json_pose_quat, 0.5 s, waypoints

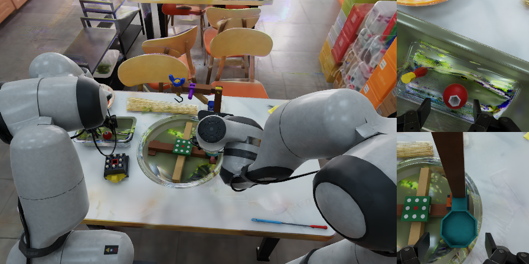R 457 -11 161, 50 -3 -87, -9 -100 -2, 80. L 571 472 44, 3 1 -100, 36 -93 0, 65. Camera -120 -2 952, 63 5 -78, 8 -100 0
{"right": {"position": [0.457, -0.011, 0.161], "rotation": [0.001, 0.965, -0.047, 0.257], "gripper": 0.080}, "left": {"position": [0.571, 0.472, 0.044], "rotation": [0.003, -0.983, -0.183, -0.015], "gripper": 0.065}}

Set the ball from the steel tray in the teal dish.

{"right": {"position": [0.457, -0.011, 0.162]}, "left": {"position": [0.579, 0.472, 0.022], "rotation": [0.002, -0.983, -0.184, -0.018]}}
